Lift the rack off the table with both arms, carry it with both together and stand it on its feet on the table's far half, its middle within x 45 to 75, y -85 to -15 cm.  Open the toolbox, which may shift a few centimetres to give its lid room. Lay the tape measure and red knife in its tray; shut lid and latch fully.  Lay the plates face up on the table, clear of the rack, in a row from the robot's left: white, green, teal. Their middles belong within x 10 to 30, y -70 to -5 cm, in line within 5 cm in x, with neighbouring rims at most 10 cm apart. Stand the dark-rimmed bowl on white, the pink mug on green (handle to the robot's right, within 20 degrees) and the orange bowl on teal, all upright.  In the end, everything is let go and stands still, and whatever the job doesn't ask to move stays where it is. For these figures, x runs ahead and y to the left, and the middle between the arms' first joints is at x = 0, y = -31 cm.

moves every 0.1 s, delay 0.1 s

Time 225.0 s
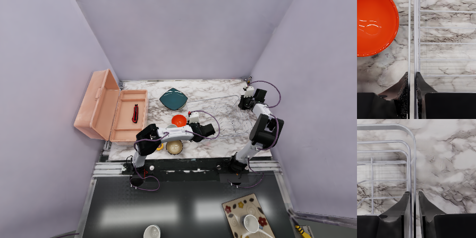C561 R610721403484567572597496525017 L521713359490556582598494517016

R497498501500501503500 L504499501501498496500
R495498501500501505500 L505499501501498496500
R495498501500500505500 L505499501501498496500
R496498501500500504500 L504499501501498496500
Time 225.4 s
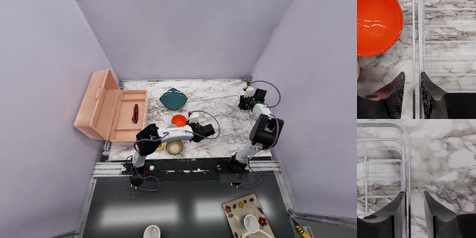C561 R611721403486568572597494525024 L520713359489557582599496516023

R495500501498500504500 L505500501500499495500
R495503501495500502500 L505501502498499495500
R496505500493500501500 L505503503496500493500
R496510499491500500500 L506504505495500492500
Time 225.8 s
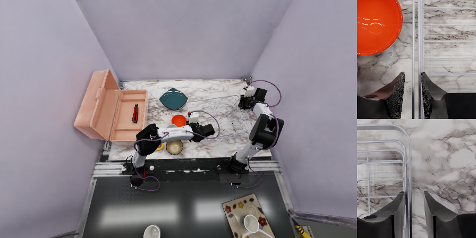C561 R611719404485568572597495525024 L521714359489559580598494517023

R496513497492500500500 L506504505495500492500
R498513496493500500500 L507500503496501493500
R500510496495501500500 L507498501498502494500
R501508498497501500500 L506498501499502496500
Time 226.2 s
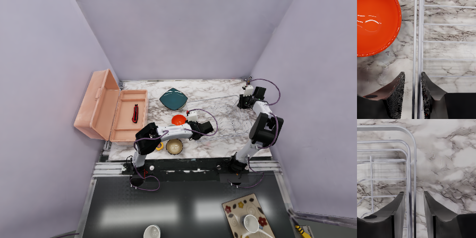C561 R609721403484572568597498525024 L521716360491563577598490519023

R501506499498501499494 L505497501500502497494
R501506500498500499494 L505497501500502498494
R501506500498500499489 L504497501501501498489
R500505500498500500490 L502497501501501499490
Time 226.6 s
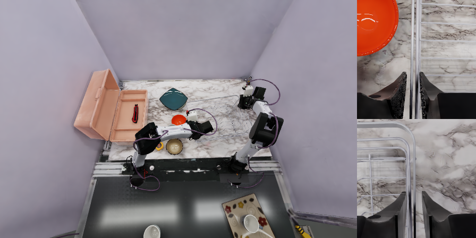C561 R610722403485573567597498525017 L521716360493564577598489518016

R500502500499500500491 L502497501501501499491
R500499500500500500494 L501497500501501499494
R501498500501500499495 L499497500500500500495
R501498500501500499495 L499497500500500500495
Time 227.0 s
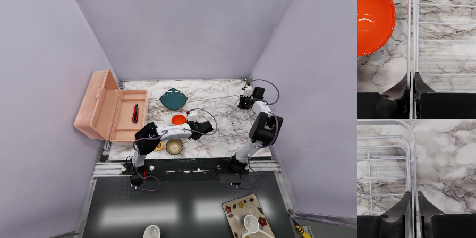C561 R609723403484573566597499525009 L522716360494563577598487518007

R501498500501500499495 L499497500500500501495
R501499500501500499504 L499497500500500501504
L499497500
R501498500 L499498500
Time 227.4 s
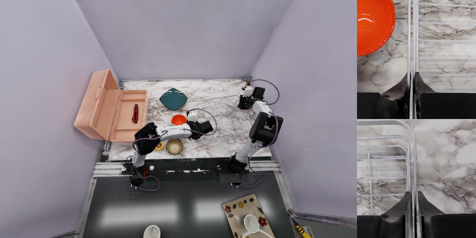C561 R609723403484573566597499525009 L522716360494563577598487518007

L499498500
L499497500
L499498500
L500498500
L501497501
L501497501
L501498501
hold
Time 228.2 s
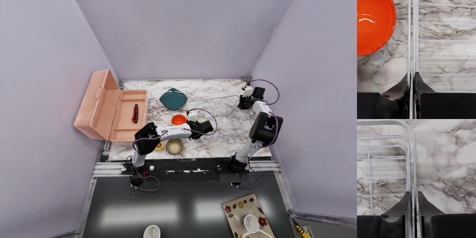C561 R609723403484573566597499524009 L522715360494564577598487518007

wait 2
R501497501 L501499501
R501496501 L500497500
R501494501 L500495500
R501491501 L500493500
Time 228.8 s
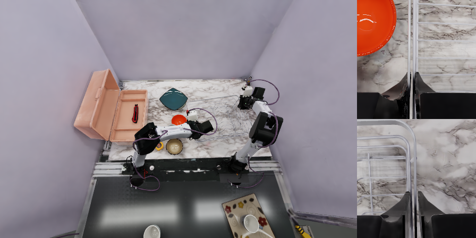C561 R609723403484573566597499525009 L522715360494564577598488518007

R501488501 L500491501
R501485501 L501489501
R501482501 L501488501
R502480502 L501486501
